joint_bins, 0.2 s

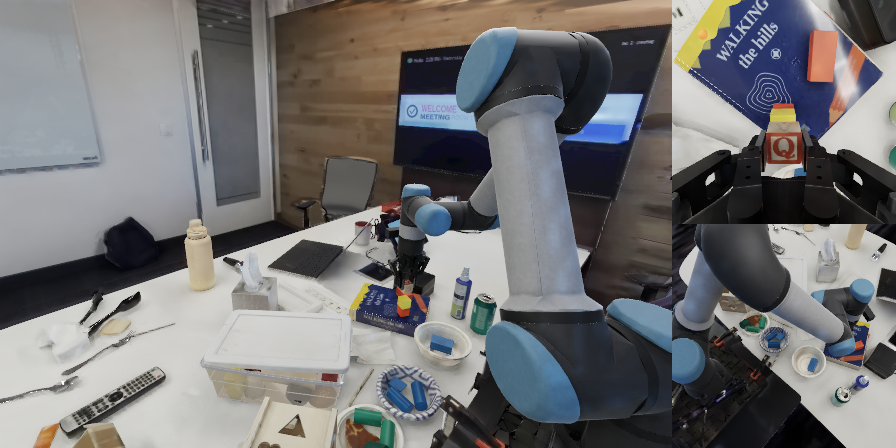R joints -222 -58 112 -142 -91 -13, 503 -272 160, -1 0 -100, -48 -88 1, 28. Camera 91 546 662, 62 -71 -34, -75 -66 3

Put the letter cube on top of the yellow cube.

128 131 129 124 128 128 0
